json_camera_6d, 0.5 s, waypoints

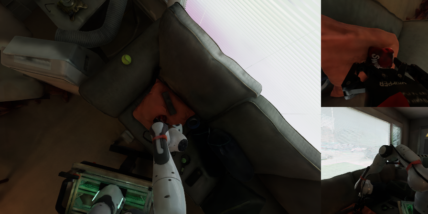R -9 113 958, -37 -24 90, -73 -52 -44, 89. Camera 1133, 0 -7 -100
{"arm": {"position": [-0.009, 0.113, 0.958], "rotation": [-0.574, 0.819, -0.021, -0.730, -0.523, -0.439], "gripper": 0.089}}

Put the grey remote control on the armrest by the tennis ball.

{"arm": {"position": [0.018, 0.113, 0.886], "rotation": [-0.575, 0.818, -0.017, -0.731, -0.523, -0.439], "gripper": 0.089}}
